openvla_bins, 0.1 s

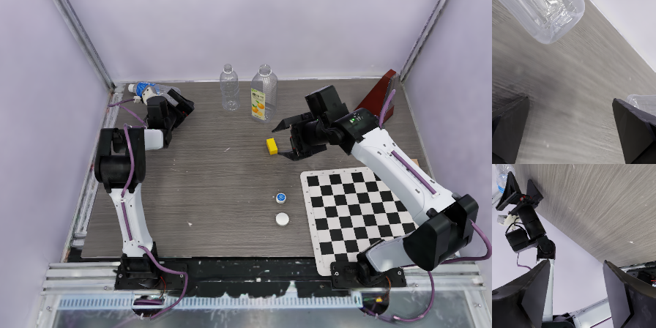R 93 -61 845, -39 2 92, 27 96 10, 55. L -232 -194 1162, 5 -58 82, 70 -56 -44, 88. Camera 949, -3 -50 -87

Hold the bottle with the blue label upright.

128 128 129 128 129 128 161 110 124 128 114 137 108 254
